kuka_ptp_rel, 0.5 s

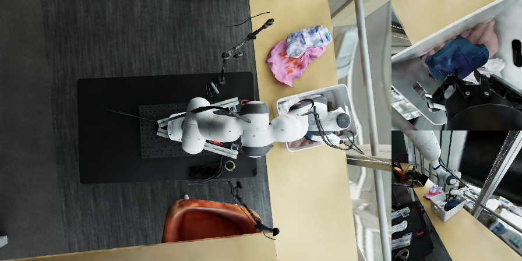R joints -10 30 13 -107 -8 136 -71, 634 26 142, -2 1 -100, -98 20 2, 54. Camera -11 -52 2008, 1 2 -100, 100 1 1

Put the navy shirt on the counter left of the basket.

PTP_REL {A1 0.06, A2 1.41, A3 -0.13, A4 0.17, A5 -0.39, A6 1.08, A7 0.21}
GRIP(54.6)
